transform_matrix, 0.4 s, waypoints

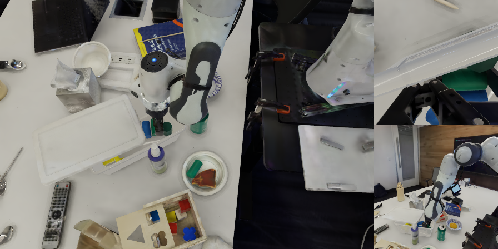R 547 122 29, 6 2 -100, -24 97 1, 60. Camera 410 547 894, 3 -45 -89, -100 -8 0
matrix: -0.968 -0.245 0.058 0.547 -0.244 0.970 0.021 0.122 -0.062 0.006 -0.998 0.029; gripper: 0.060

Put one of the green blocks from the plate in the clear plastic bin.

matrix: -0.968 -0.236 0.083 0.554 -0.234 0.972 0.024 0.122 -0.086 0.003 -0.996 0.033; gripper: 0.020
